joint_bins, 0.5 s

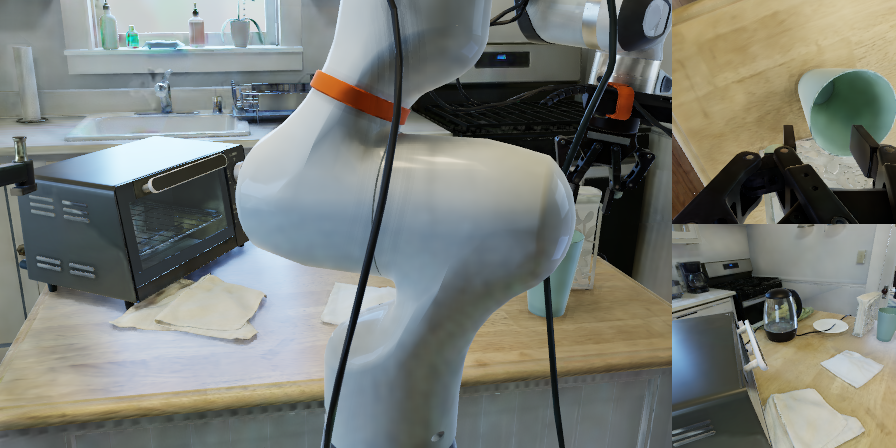R joints -16 16 -16 -109 12 120 -33, 519 -286 180, 1 13 -99, 8 99 13, 44. Camera -501 -3 468, 95 9 -31, 10 -100 0

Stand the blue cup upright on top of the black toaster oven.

128 139 129 121 134 145 123 128
